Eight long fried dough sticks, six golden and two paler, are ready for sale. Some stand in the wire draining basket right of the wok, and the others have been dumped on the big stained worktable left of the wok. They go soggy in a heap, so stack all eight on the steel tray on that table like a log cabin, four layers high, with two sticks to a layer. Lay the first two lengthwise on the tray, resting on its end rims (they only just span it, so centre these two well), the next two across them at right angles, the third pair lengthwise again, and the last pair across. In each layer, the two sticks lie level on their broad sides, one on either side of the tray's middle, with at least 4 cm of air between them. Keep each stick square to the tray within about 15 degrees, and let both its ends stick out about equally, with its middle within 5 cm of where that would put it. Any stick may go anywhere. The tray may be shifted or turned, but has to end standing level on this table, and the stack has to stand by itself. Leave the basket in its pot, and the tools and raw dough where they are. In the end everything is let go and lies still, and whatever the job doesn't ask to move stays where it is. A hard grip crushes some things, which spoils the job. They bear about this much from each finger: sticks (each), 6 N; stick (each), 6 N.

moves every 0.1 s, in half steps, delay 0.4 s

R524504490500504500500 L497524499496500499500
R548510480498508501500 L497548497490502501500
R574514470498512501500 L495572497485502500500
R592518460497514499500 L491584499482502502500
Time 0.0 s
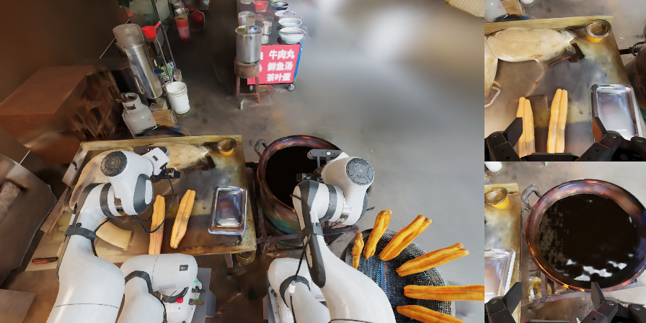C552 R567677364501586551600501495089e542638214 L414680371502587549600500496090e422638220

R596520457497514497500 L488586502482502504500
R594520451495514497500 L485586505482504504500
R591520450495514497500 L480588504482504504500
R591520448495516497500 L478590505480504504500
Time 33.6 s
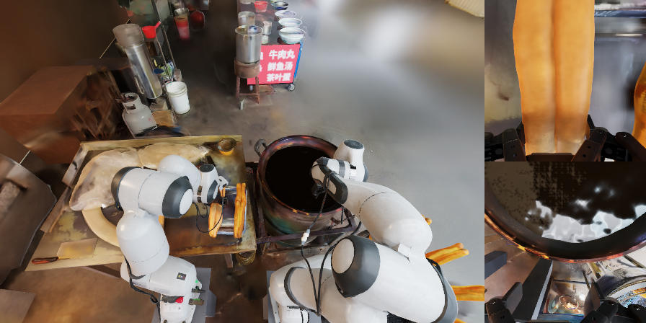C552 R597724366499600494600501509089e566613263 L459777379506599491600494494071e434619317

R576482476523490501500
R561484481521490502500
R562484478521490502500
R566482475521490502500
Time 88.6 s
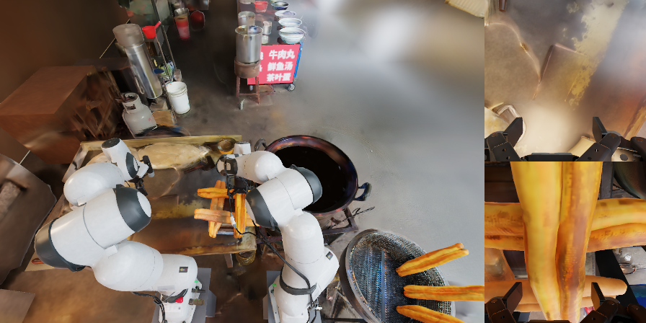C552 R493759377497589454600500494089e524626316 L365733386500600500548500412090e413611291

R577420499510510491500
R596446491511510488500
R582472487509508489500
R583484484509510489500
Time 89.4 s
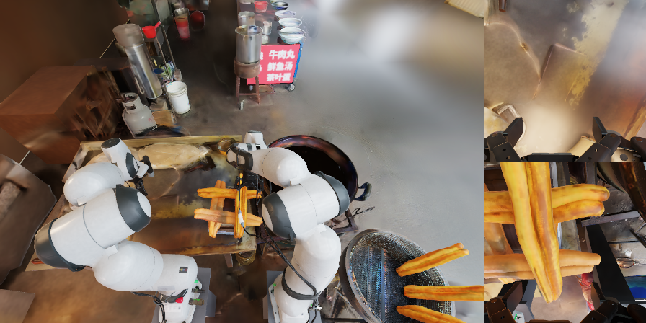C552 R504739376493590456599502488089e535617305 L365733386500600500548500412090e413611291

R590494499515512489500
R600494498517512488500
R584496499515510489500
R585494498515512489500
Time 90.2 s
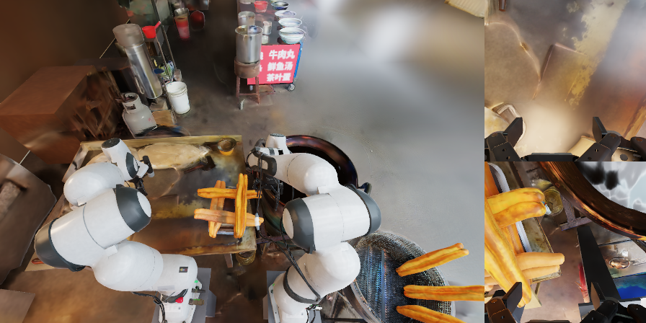C552 R527737372492593463597499478089e546613295 L365733386500600500548500412090e413611291

R590494501515512489500
R601494501517512486500
R585492502515512489500
R587492502515512489500
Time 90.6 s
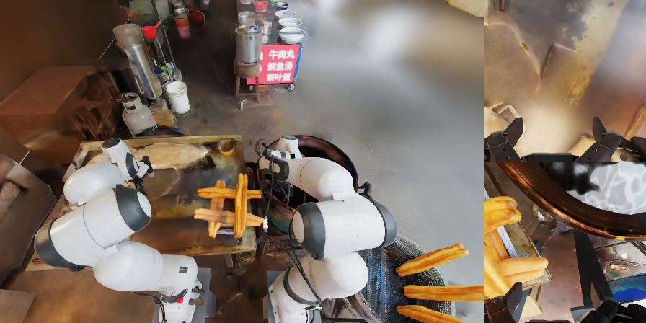C552 R539737370492594467596499472089e551611290 L365733386500600500548500412090e413611291

R590490501515512489500
R601490500517512486500
R585492502515510487500
R588490499515512489500
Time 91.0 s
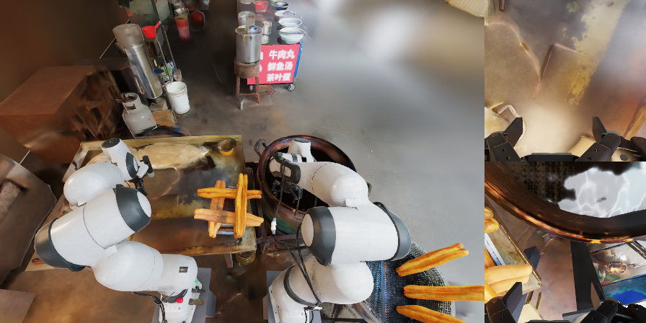C552 R551737369492595471594498467089e555611285 L365733386500600500548500412090e413611291

R592490498515512489500
R604490496517514486500
R586490500515510487500
R587490497515510487500
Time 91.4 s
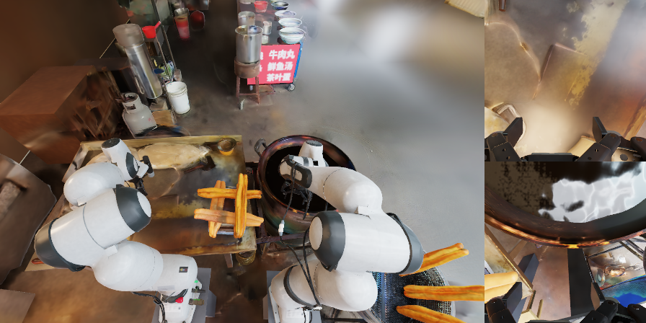C552 R562737367492597475592498461089e559611281 L365733386500600500548500412090e413611291

R591490496515510487500
R604490492517512486500
R589490495515510487500
R590490492515510487500e497502465
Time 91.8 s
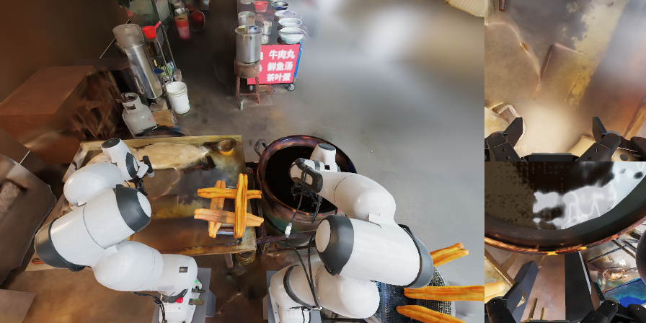C552 R574737365493598480589498455089e561611276 L365733386500600500548500412090e413611291

R593488489515508487500e495502466
R605490486516508484500
R587488491512506486500
R588488487512506486500
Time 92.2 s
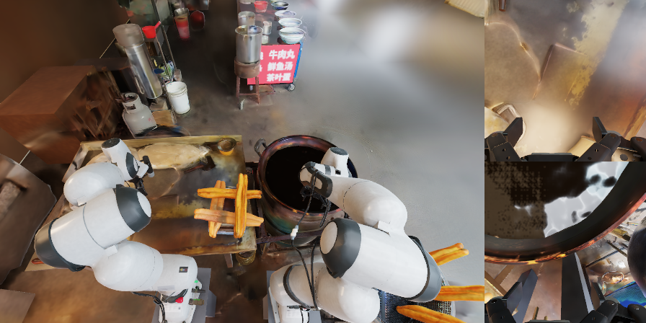C552 R585737363494599485586497449089e562611273 L365733386500600500548500412090e413611291

R592488486514508485500
R605490481516510484500
R588490485512506486500
R588488480512506486500
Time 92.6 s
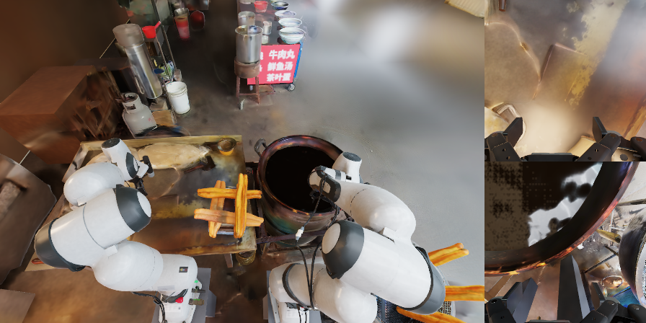C552 R597738360496599489583497444089e562611270 L365733386500600500548500412090e413611291

R592488479512508484500
R603488476514508483500
R586488479512506486500
R589490476512506484500
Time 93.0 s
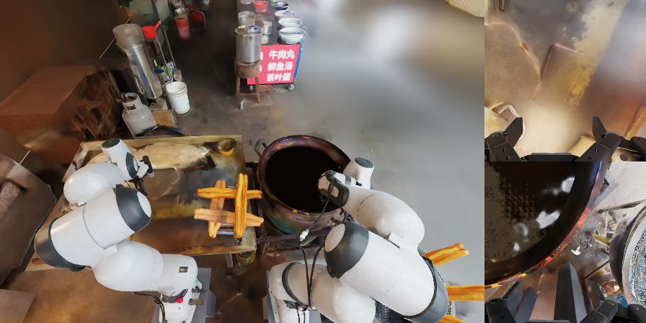C552 R608738357498600494579497439089e563612268 L365733386500600500548500412090e413611291

R592490473512508484500
R601490468511510482500
R586490473510506484500
R589490470509506482500
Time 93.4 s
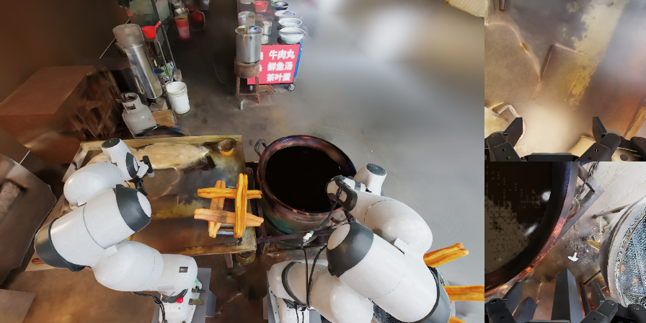C552 R619739353501600498575498434089e563612266 L365733386500600500548500412090e413611291

R593492468509508481500
R603494461509510481500
R588494468505506482500
R593496462505506482500
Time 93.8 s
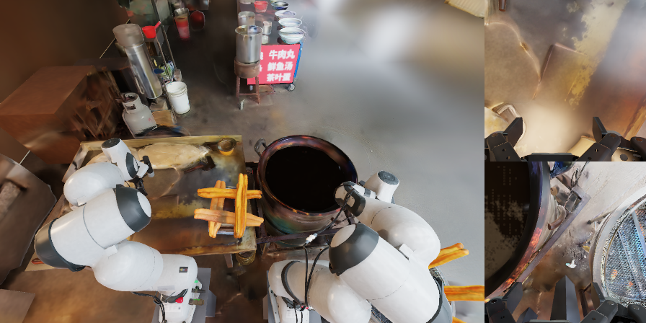C552 R629739348505600502570498429089e564612265 L365733386500600500548500412090e413611291

R599498460504508480500
R609502453503510478500
R594502460500508481500
R595502455500508479500
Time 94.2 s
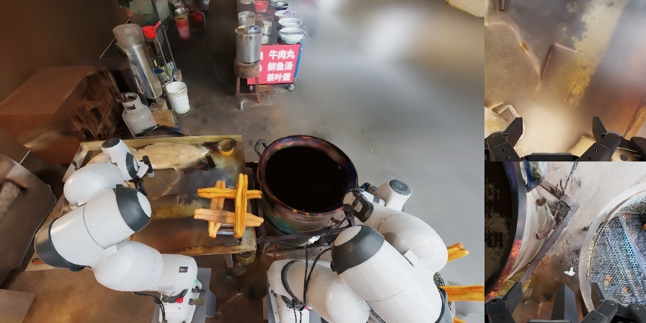C552 R639739343509599507566500425089e564613263 L365733386500600500548500412090e413611291

R597502455500508479500
R607500447502510479500
R590500455500508481500
R592498454500510481500
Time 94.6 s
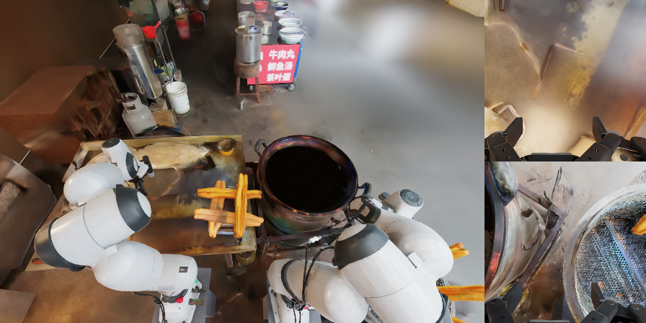C552 R649740337514598511561500421089e565613264 L365733386500600500548500412090e413611291

R597498455500510481500
R605498448502512480500
R592496458498510482500
R598494458496510480500
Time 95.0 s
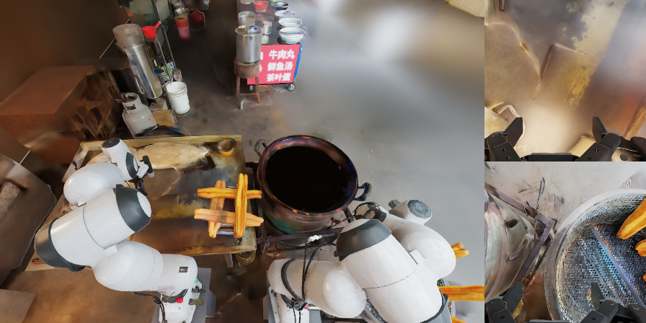C552 R659742329520597513556499417089e566613266 L365733386500600500548500412090e413611291

R598490465498510480500
R591488469494506481500
R602486457490508476500
R590486465489506478500e509514608
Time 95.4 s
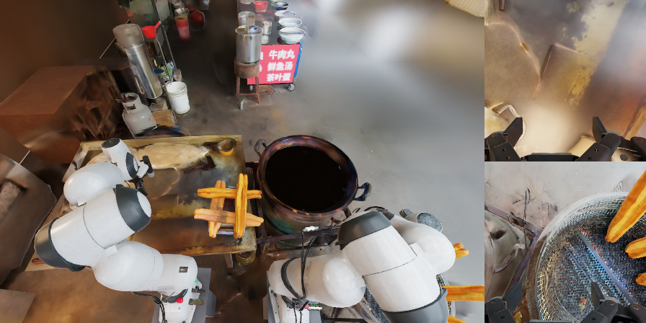C552 R667744322524596516550501413089e567613271 L365733386500600500548500412090e413611291

R596494457491508478500
R602500451493510479500
R610504444497510478500
R597502455495508483500
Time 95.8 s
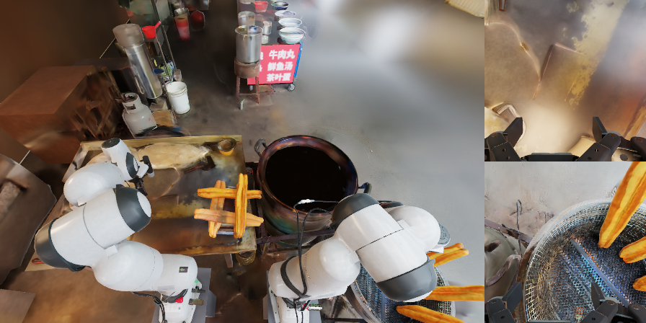C552 R675745317529594518545503411089e568613283 L365733386500600500548500412090e413611291

R598510458496508480500
R602516464497508478500
R607524462500508475500
R592524467496506482500
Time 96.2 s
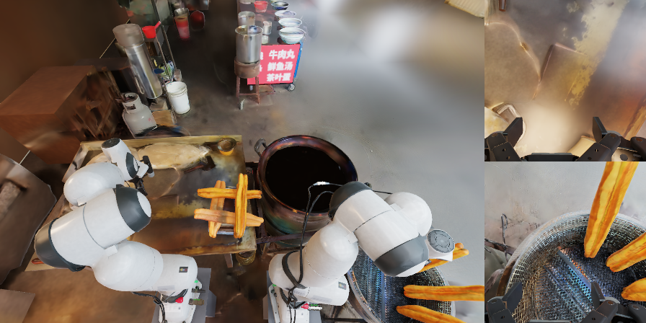C552 R685745310537591517540501408089e572615292 L365733386500600500548500412090e413611291

R595534468498506480500
R593538475498508480500
R589542482499506477500
R584542480498506480500
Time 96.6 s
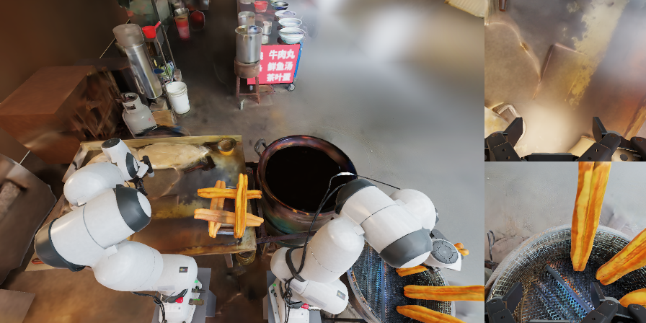C552 R695747305546587518535501406089e579619297 L365733386500600500548500412090e413611291

R570536484495504485500
R559536494496500489500
R551532501496498489500
R545530503498498488500
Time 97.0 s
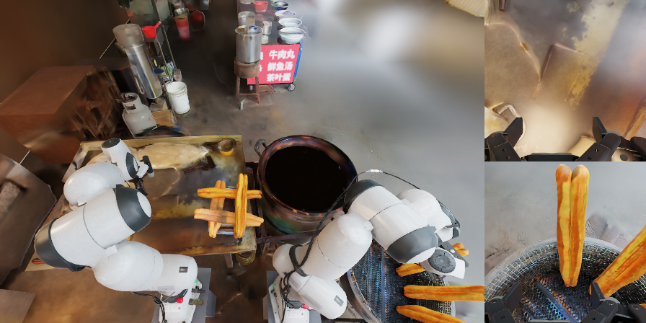C552 R704751301555581518531500405089e587624300 L365733386500600500548500412090e413611291

R541528497497498490500
R539526496497498490500
R537524497497498490500
R535526499497498490500
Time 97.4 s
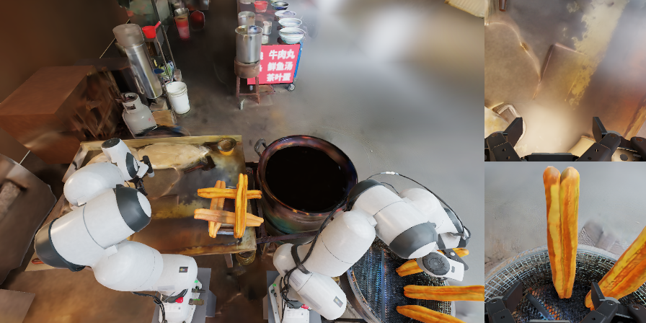C552 R709754300561578518529499404089e592629303 L365733386500600500548500412090e413611291

R532524500496498493500
R525520500494498495500
R521518502495498497500
R520514502495498497500
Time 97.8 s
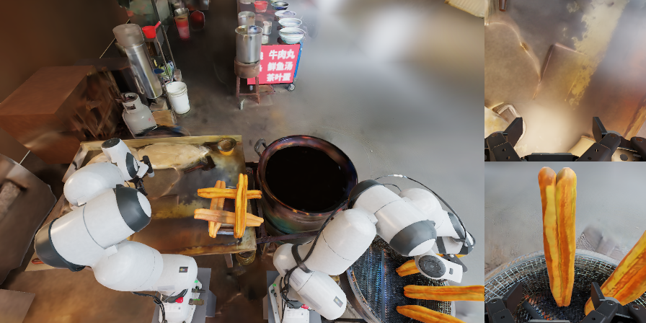C552 R712757299564575518529499404089e594631305 L365733386500600500548500412090e413611291

R517512501
R516512499
R515512500
R510512499
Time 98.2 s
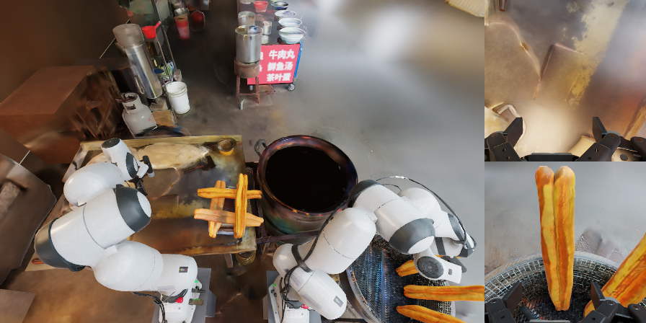C552 R714758299565574518529499404089e596633306 L365733386500600500548500412090e413611291

R506508500
hold
hold
R497494499
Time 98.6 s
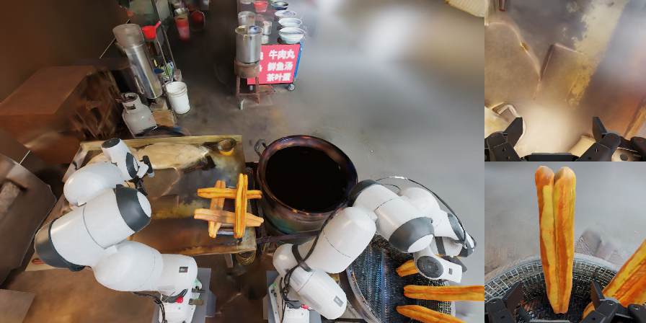C552 R716759299566573518529497404089e596634307 L365733386500600500548500412090e413611291

R497494499
R496494499
R496496501
R494496502
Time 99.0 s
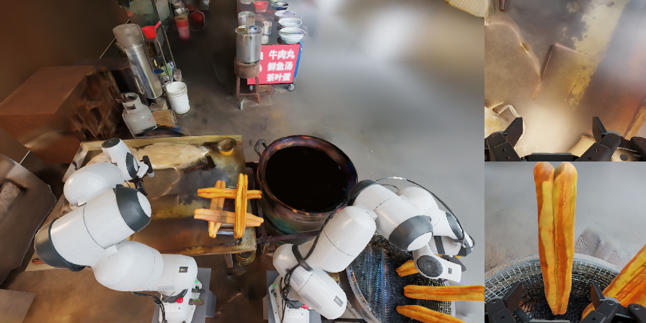C552 R716760299566573517530496405089e597636308 L365733386500600500548500412090e413611291

R494496502
R494496502
R496496501
R508508506
R520522510
R532536515502500499500
R545550515
R550562511
R553570508
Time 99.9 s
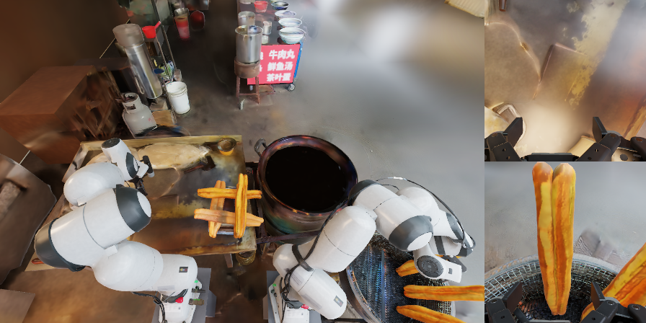C552 R717760300566573517530496405089e598636309 L365733386500600500548500412090e413611291

R552570505
R549566503
R544556501
R540550500
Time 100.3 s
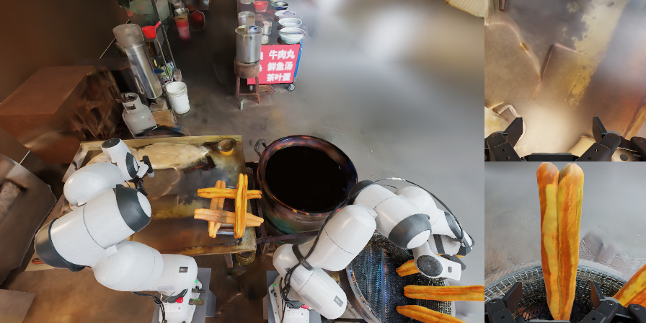C552 R720762302567572519531497405089e600639311 L365733386500600500548500412090e413611291

R534542500
R529538499
R522534497503504501470
R516530497503504501470
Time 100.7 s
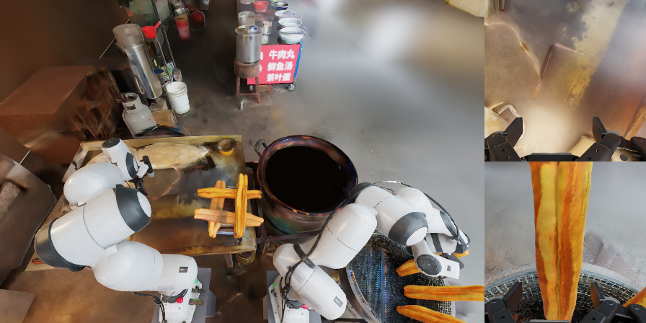C552 R725769304566572518531495405089e604646314 L365733386500600500548500412090e413611291

R513528496503504501470
R511524494503504501487
R511524494
R511522494
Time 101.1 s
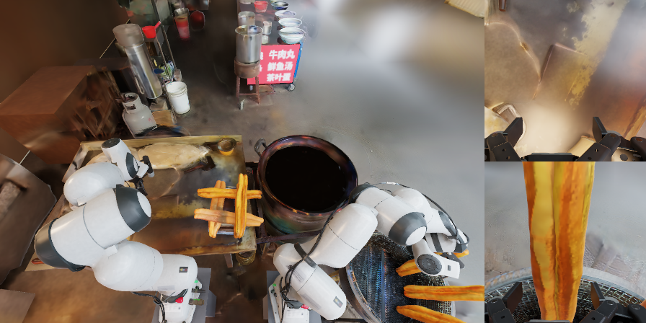C552 R728771304567572518531495405080e606649314 L365733386500600500548500412090e413611291

R509522495
R507518496
R504512499
hold
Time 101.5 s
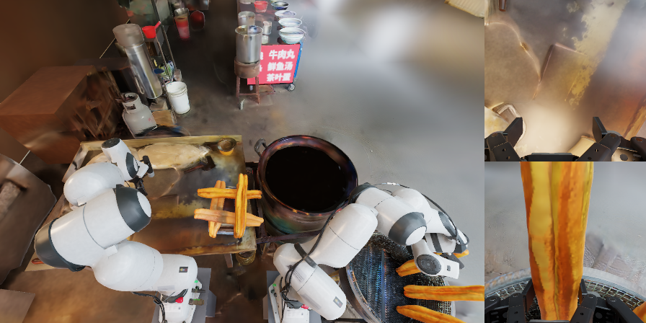C552 R728771304567572518530496405059e606650315 L365733386500600500548500412090e413611291

hold
R499494503
R496494501
R496494501
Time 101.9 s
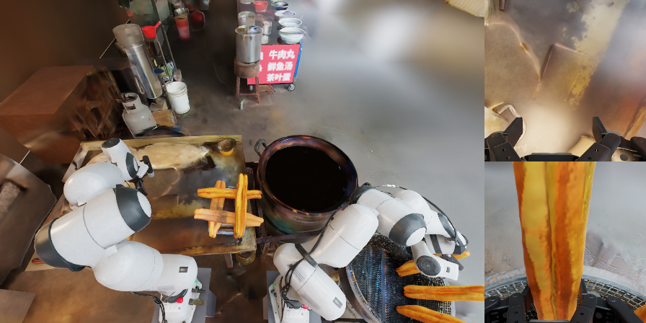C552 R730775303567572518530496405059e608652315 L365733386500600500548500412090e413611291

R496494499
R496494499
R496494499
R496494499500500500494
R496494499500500500494
R496494499500500500494
R496496499
R496496499
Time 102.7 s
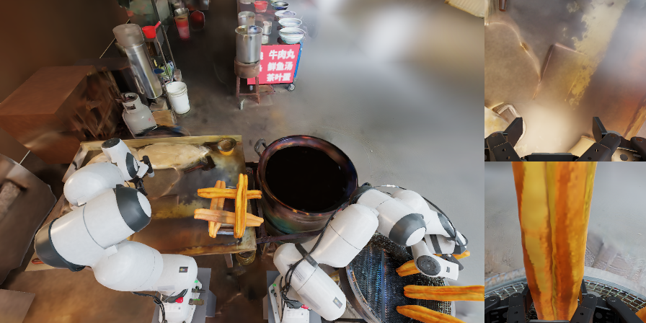C552 R730775304567572518529497404059e608653315 L365733386500600500548500412090e413611291

R496496499
R496496499
R496498499
R496500499
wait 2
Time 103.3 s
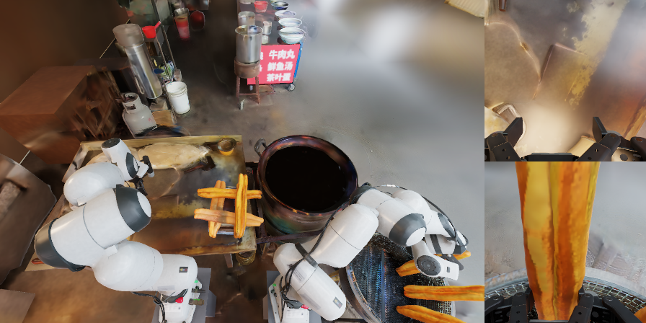C552 R730774304567572518529497404053e608652315 L365733386500600500548500412090e413611291

hold
hold
hold
R496488499
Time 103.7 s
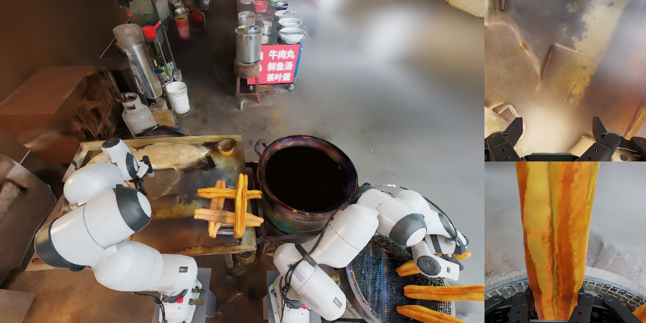C552 R729774303567572518529497404053e608652314 L365733386500600500548500412090e413611291

R489476497
R480456496499498503500
R472438496497496505500
R461420498495488510500
R456408501494484514500
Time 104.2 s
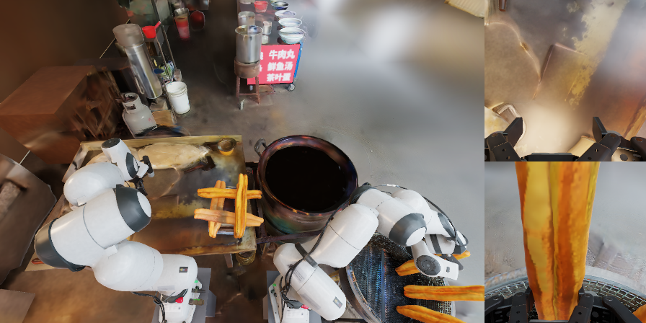C552 R729774304567572518529497404053e607651314 L365733386500600500548500412090e413611291

R449400506492478521500
R446400509491476526500
R456426508494482521500
R452422509493478523500
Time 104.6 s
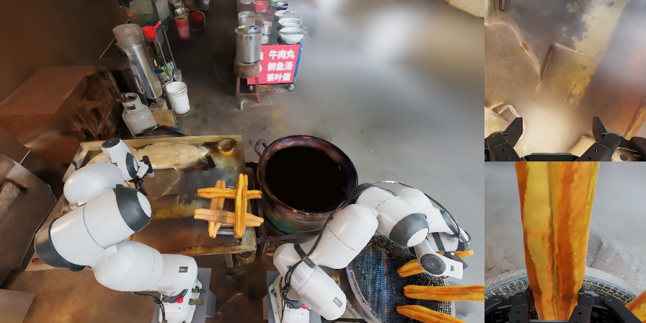C552 R726766303565574518532495405053e604645312 L365733386500600500548500412090e413611291

R446416507490472528500
R441406506488470535500
R439394507486470536500
R447400506489474531500
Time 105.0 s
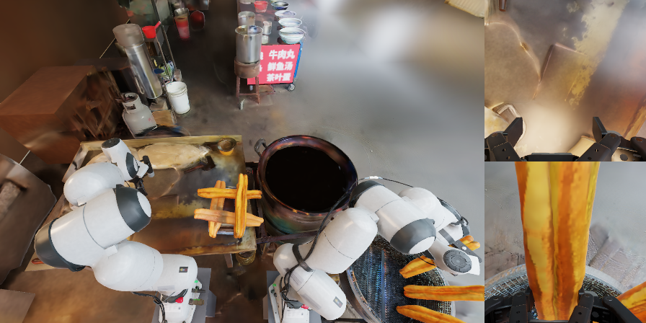C552 R721752304554581521543494410053e596633306 L365733386500600500548500412090e413611291

R455412504489476526500
R473442500490486516500
R492468496492494509500
R505484494493498504500
